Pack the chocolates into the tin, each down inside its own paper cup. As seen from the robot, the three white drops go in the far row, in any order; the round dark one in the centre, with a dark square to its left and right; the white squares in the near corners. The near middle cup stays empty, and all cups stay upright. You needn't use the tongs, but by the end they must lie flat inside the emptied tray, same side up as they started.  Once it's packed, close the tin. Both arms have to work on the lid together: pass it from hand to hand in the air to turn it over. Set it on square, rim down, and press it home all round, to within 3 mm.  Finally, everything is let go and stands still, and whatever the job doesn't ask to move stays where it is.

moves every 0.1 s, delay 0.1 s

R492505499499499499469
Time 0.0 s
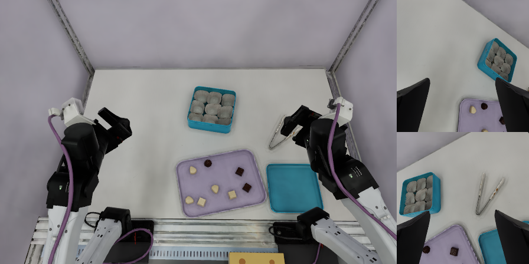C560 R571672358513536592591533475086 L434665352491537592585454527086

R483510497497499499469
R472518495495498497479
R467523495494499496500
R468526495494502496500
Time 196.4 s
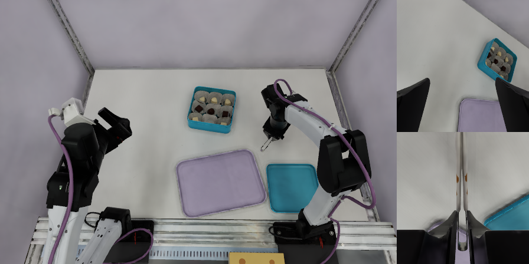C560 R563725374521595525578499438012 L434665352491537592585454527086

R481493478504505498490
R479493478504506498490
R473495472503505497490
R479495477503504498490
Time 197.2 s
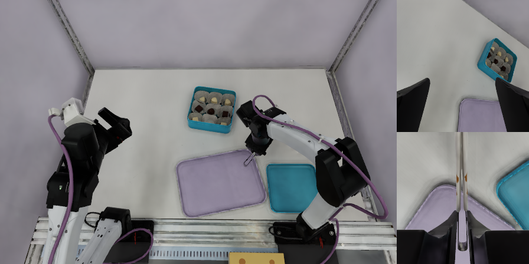C560 R546726359521595525578499437012 L434665352491537592585454527086

R483497476503505497490
R483498476503506497490
R478498471503506497490
R482498476503504497490
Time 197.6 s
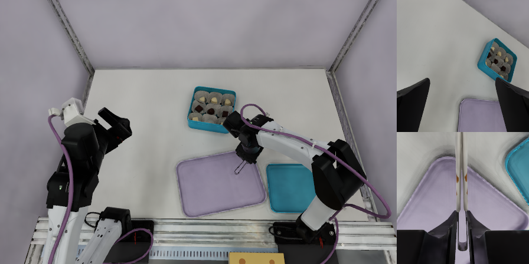C560 R537726352521594525578499437012 L434665352491537592585454527086

R483500478503505497490
R483503478503506497490
R477505474502505496490
R470507470502504497490
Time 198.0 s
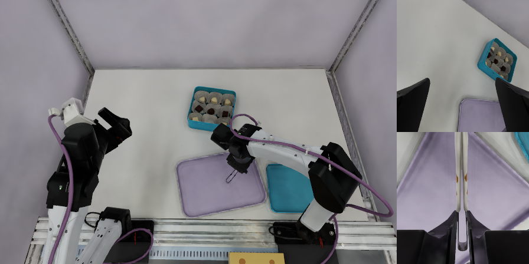C560 R529727343521594525578500437012 L434665352491537592585454527086

R471506473502505497490
R475503480503506498490
R481505485503506499490
R487508489503505499490
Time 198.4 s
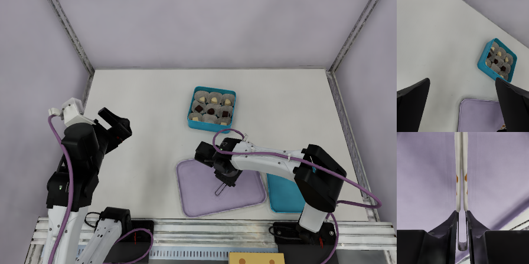C560 R520730334523594525578498437012 L434665352491537592585454527086

R491510491503505499490
R492509494503504499490
R494510496502503499490
R497510498502502499490
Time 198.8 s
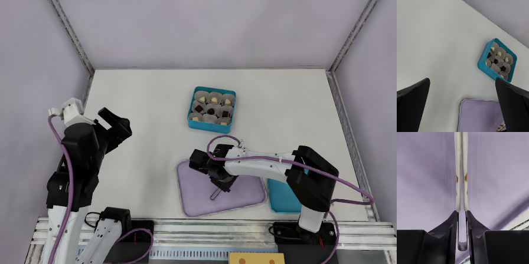C560 R517733332523594525576498436012 L434665352491537592585454527086

R499511499502502499490
R500511498
R502511498
R502511497
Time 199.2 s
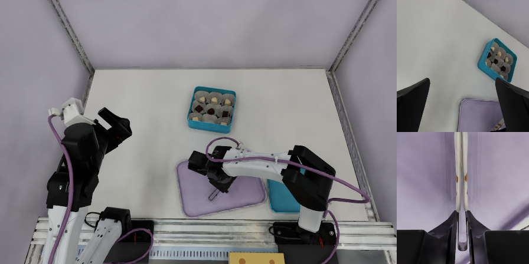C560 R516736332523594526576499435012 L434665352491537592585454527086

R503511497
R503508497
R503506497
R503504498
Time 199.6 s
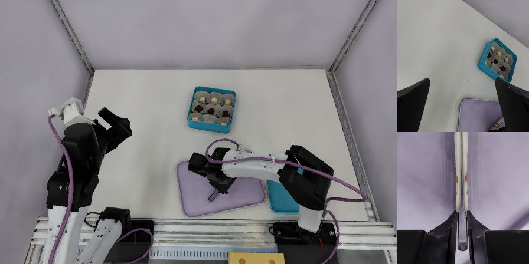C560 R516738332523594526576500435012 L434665352491537592585454527086

R503503498
R504503497501501497490
R504503497501501497490
R504503497501501497490
R504503497501501497490
R504503497501501497490
R504503497501501497490
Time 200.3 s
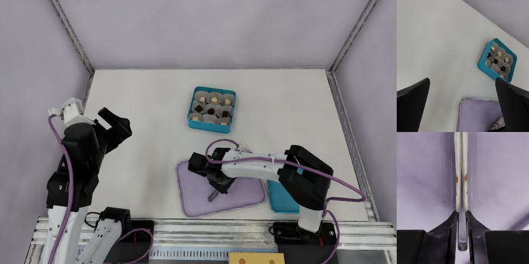C560 R515738332522594526576500435012 L434665352491537592585454527086

R504502498501501497490
R504501499
R505500499
R505500499
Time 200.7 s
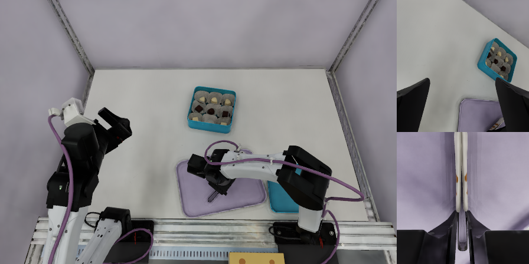C560 R515739331523594526575500434012 L434665352491537592585454527086

R505500499
R505500499
R505500499
R505500499
R504500500
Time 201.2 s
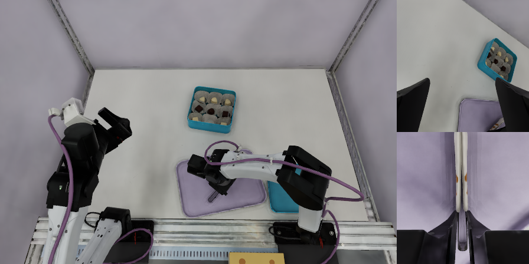C560 R516739331524594526575499434012 L434665352491537592585454527086

R502500500
hold
hold
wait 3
R501500501501500500540
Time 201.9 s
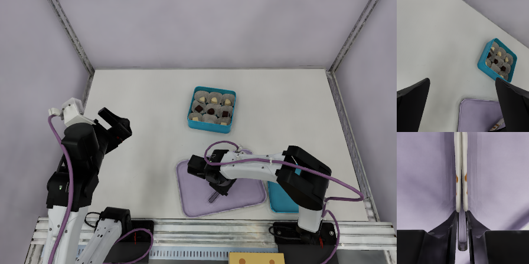C560 R516739331525593526575498434012 L434665352491537592585454527086

R501500501501499500540
R501500501501500500540
R500499500500500500523
R499499500500500501519
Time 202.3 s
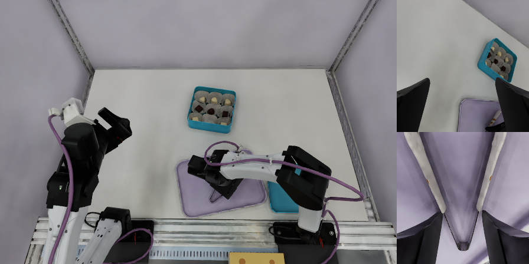C560 R517739331526593527575498434056 L434665352491537592585454527086

R499499500500500501511
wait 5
R498499501
R498499501
R498499501
R498499501
R498489500
R498479500
R500456500
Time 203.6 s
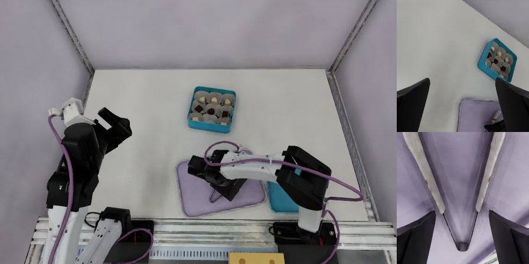C560 R517739331526593526575497434071 L434665352491537592585454527086

R499433500
R511434502499496504500
R528448500498493503500
R546468498495489499500
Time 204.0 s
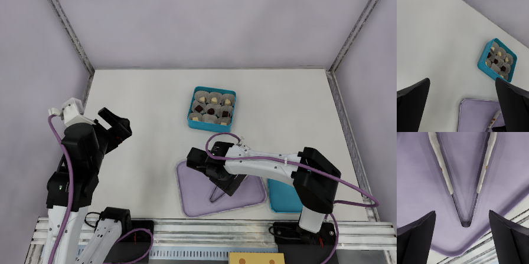C560 R516724332522593528576502435071 L434665352491537592585454527086

R553486498494487498500
R552495498493486498500
R549500497493484500500
R531499499494486502500
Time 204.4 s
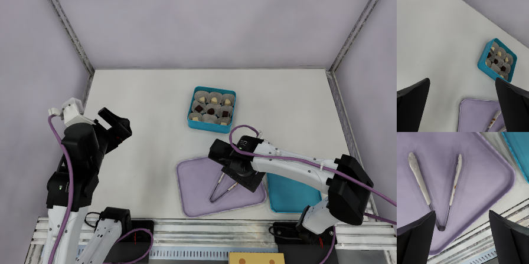C560 R534719331523594527580497441071 L434665352491537592585454527086

R527499500495485504500
R528500501495485505500
R535502500495484505500
R528499502496486505500
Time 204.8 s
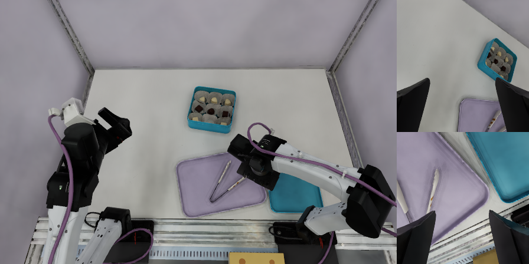C560 R546720331521595524586494449071 L434665352491537592585454527086

R526499502497484505500
R527500502496483505500
R535502502495483505500
R527500503497485505500
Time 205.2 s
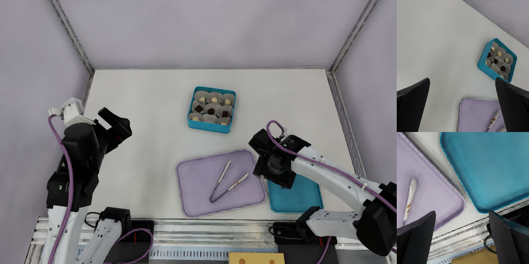C560 R558720331518596522590493457071 L434665352491537592585454527086

R526500504497483506500
R527501504497481506500
R534502505497481506500
R526501505499483506500
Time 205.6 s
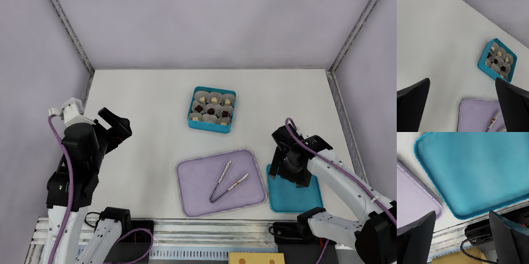C560 R570721331515597518593493464071 L434665352491537592585454527086

R525501506499480506500
R527501507500479506500
R534501508500480506500
R527501509501482506500
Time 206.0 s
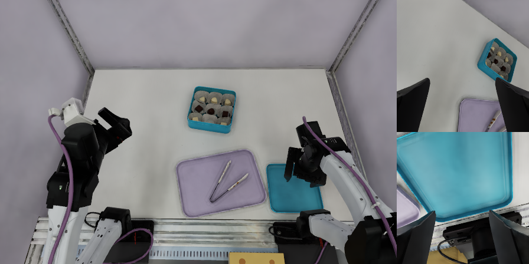C560 R582721330510598515596494473071 L434665352491537592585454527086

R527501510501480506500
R529503512501479506500
R532503513501480506500
R531506515503482505500
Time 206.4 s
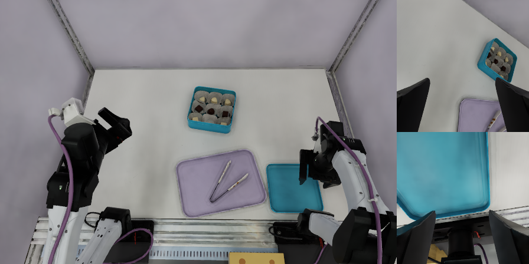C560 R592723328506599509598496483071 L434665352491537592585454527086

R524507519506483504500
R519508521508484503500
R514507521508488503500
R509509519508491503500
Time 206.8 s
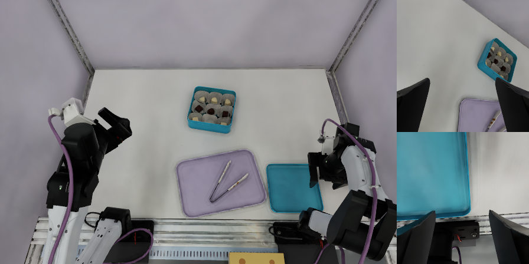C560 R600726329503600507600498493071 L434665352491537592585454527086

R505510516507494503500
R502511514506495503500
R500511513506496503500
R500511513506497503500
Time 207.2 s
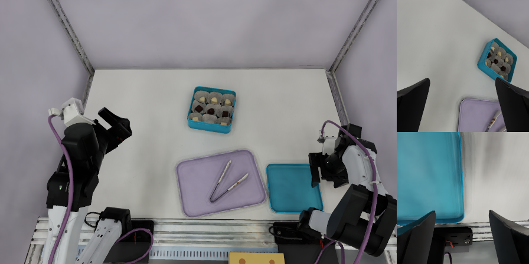C560 R602729330502600508600498498071 L434665352491537592585454527086

R500508512506498503500
R500507512506498503500
R500508512506498503500
R499507511505498504500
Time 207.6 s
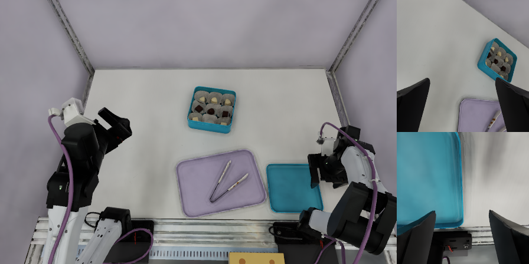C560 R602731330503600509600497499071 L434665352491537592585454527086

R499505511505498504500
R499502512505498504500
R499501512506498503500
R498501511506498503500
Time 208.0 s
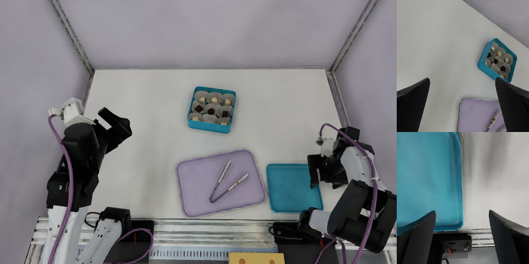C560 R603732330502600509600498499071 L434665352491537592585454527086

R498501511505498503500
R498501510505498504500
R498500510505499504500
R499500510505499504500
R498500510505499503500
R498500511505498503500
R498500511505498503500
R499500510505499503500
R499500510505499503500
R499500510505499503500
R498500510505499503500
R498500510505499503500
R499500510505499503500
R499500510505499503500
R499500510505499503500
R498500510505499503500
R498500510505498503500
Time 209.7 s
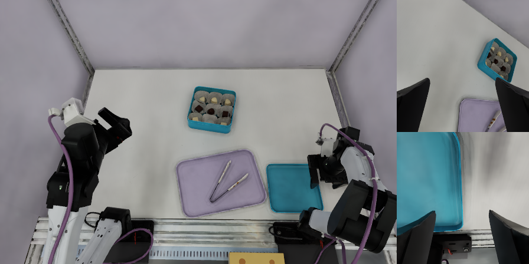C560 R603733330502600509600498499071 L434665352491537592585454527086

R498500510505498503500
R499500509504498503500
R499500508504499503500
R499500508504499503500
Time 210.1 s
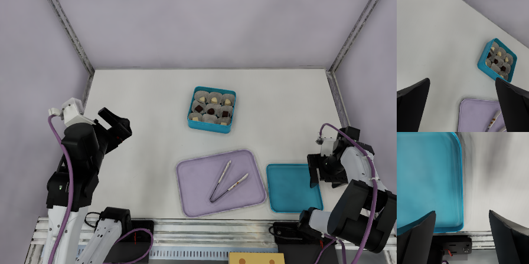C560 R602733331501599510600499499071 L434665352491537592585454527086

R499500508504499502500
R499500508504499502500
R499500508504499502500
R499503507503499502460
R500506507503499502460
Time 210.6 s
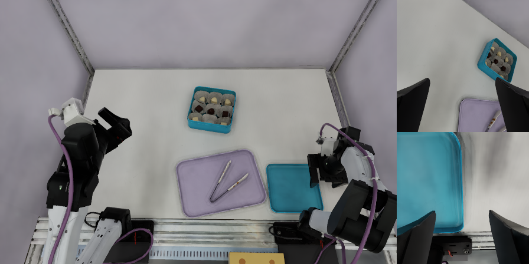C560 R602733331501599511600499499065 L434665352491537592585454527086

R500507507503499502466
R500509507503499502492
R500509507504499502500
R500509508504499502500
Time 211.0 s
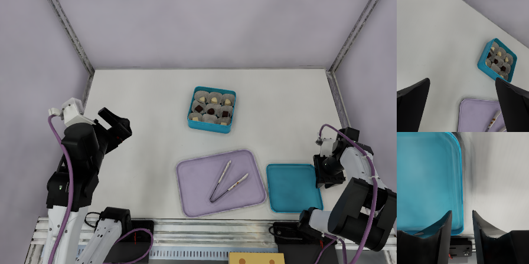C560 R602734331501599510600499499026 L434665352491537592585454527086

R500509507504499502500
R500509508504499502500
R500508508503499502500
R500508508503499502500
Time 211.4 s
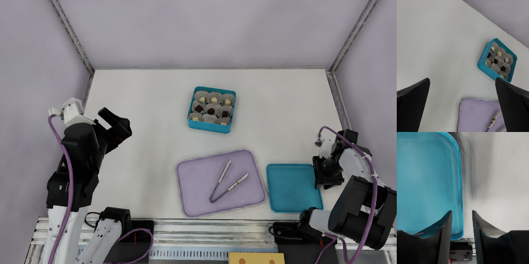C560 R603737331501599510600499499026 L434665352491537592585454527086

R500509508503499502500
R500510507504499502500
R500510507504499502500
R500509508504499502500
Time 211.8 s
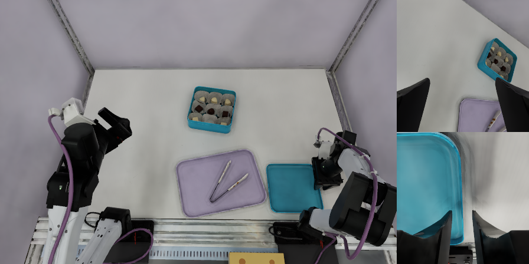C560 R603739331501599510600499499026 L434665352491537592585454527086

R500508509504498502500
R500506509504498502500
R499504508504498502500
R500500500500500500500
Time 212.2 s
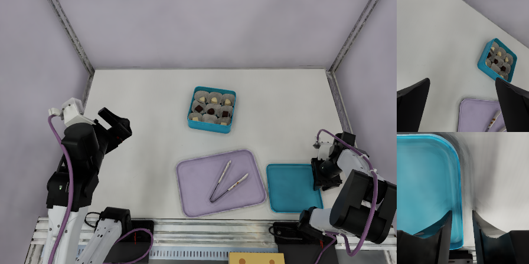C560 R603741331501599510600499499026 L434665352491537592585454527086

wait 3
R500500500500500500474 L504500502501504501460
R500500500500500500474 L508500504503508501460
R501500501501500500484 L516500507505515503470
L522500510507521504500
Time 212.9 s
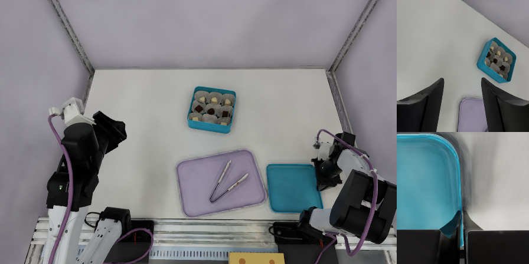C560 R603741331501600510600499499002 L435665353493536593586454524047

L528499512509526505500
L530496513510529506500
R499491505 L532494513511530506500
R499482508 L534493513512531506500
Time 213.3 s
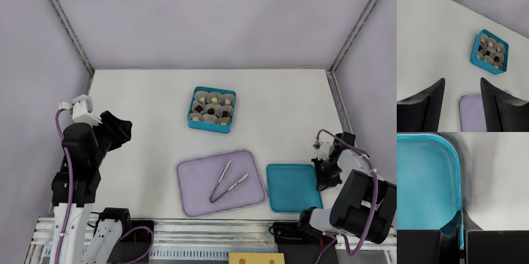C560 R603741331501600510600499499002 L440666355510532594590456505045

R499468513502500501498 L532496513510529506500
R500455519504500501498 L529498511509527505500
R499447523505500501498 L525497509509524505500
R496458517504500502498 L519497506508518503500
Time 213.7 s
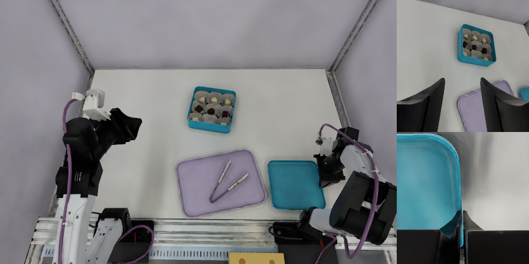C560 R604734334501599510600499499002 L448666359531526591590460480045

R488462515506500503498 L521497506508519504500
R481463515508499503498 L522497507509521504500
R481464516510499503498 L520499507508519504500
R477463524518498502498 L522501507508522504500
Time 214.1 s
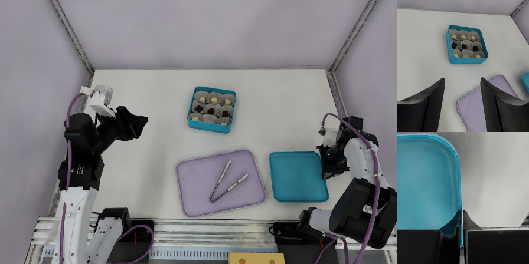C560 R602724337502599514600498500002 L453665361545522586586464464045

R473466526523499502498 L525500507509524505500
R466467529527498501498 L528498508510528505500
R463468532530497502498 L529498508511529505500
R463471533531498502498 L530495507512530505500
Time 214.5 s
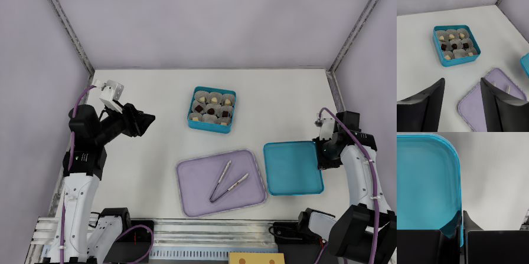C560 R596715343503594533600495504002 L459667365561520577578469446045

R465473534531498502498 L530489505515531505500
R466470537532499502498 L531485504516531505500
R468467539533500501498 L532482502517532504500
R469464541534501501498 L532484502517532504500
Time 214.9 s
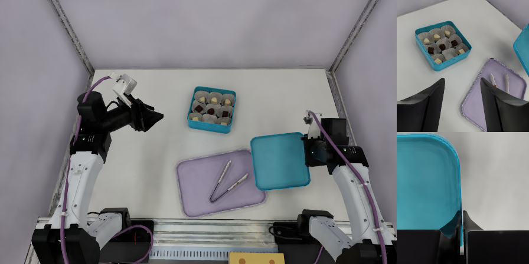C560 R584710348500583555599494510002 L465670369577520561564475427045

R470462541535501501498 L531488502515532504500
R470460541536501501498 L530490501514532504500
R470457542538502501498 L530491500513532504500
R470454542539502502498 L528494497511530504500
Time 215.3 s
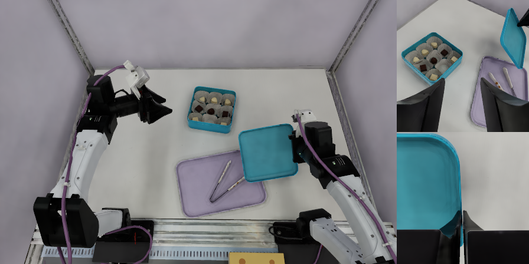C560 R574705355498567574598488514002 L473667374590517540542487410045

R470450542540502503498 L525497494509528503500
R471446542540502504498 L521500491506524502500
R470442541541502505498 L517500489504521501500
R469441540541501505498 L513500487502517501500
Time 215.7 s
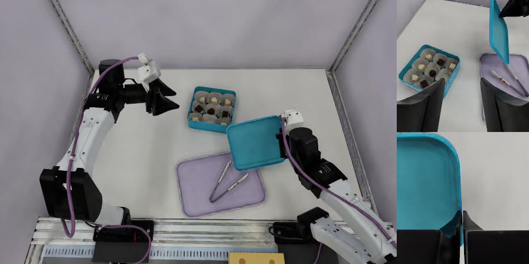C560 R565700363496546589597482514002 L480666377596519521522498402045

R470443536539501504498 L510499487501514500500
R478446528534501505498 L508499486499511499500
R482446524531501506498 L506499486498508498500
R485447520529501506498 L505498486497507497500
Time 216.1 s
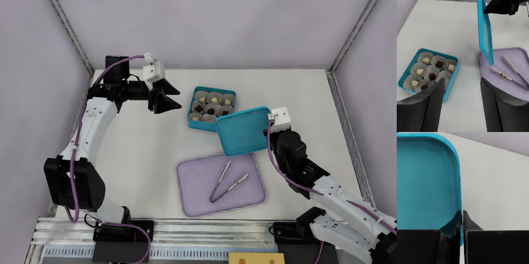C560 R557695371493523597596477512002 L482667377597521513513503401045

R484451517526500506498 L505496487497506497500
R485458513522500506498 L505496488497505497500
R488461510520500506498 L505496489497505497500
R490463508519500506498 L505495489497505497500
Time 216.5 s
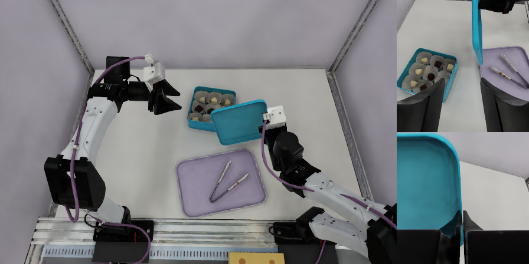C560 R553689375492508599596475510002 L482668377597522512512503401045

R490466507518500506498 L505495489497505497500
R490468506516499505498 L505495489497505497500
R492469504515499506498 L505495489497505497500
R493469503514499506498 L505495489497505497500
